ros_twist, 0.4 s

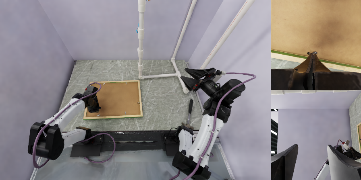R 230 -256 422, 86 50 -1, -1 0 -100, 52. L 187 262 55, 27 5 -96, 31 -95 4, 0. Camera -123 6 855, 52 -3 -86, -2 -100 2

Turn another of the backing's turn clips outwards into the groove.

right_twist: {linear: {x: 0.000, y: 0.000, z: 0.000}, angular: {x: 0.00, y: 0.00, z: 0.00}}
right_gripper: {position: 0.053}
left_twist: {linear: {x: -0.001, y: 0.001, z: -0.001}, angular: {x: 0.00, y: 0.01, z: 0.01}}
left_gripper: {position: 0.000}
